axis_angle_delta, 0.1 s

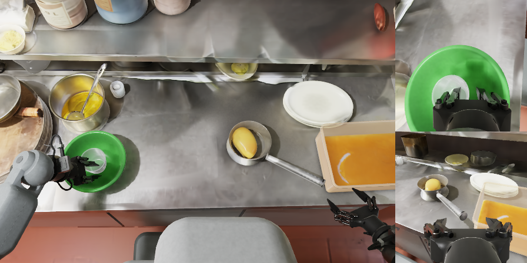R 300 -461 159, 76 29 -58, 37 -93 3, 89. L 409 324 66, 27 -38 -88, -95 -25 -19, 37. Camera 46 -5 1233, 40 -1 -92, -1 -100 1

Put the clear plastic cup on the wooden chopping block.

left position: 0.0 0.0 -0.1; rotation: -0.06 -1.00 0.05 0.6; gripper: 0.0
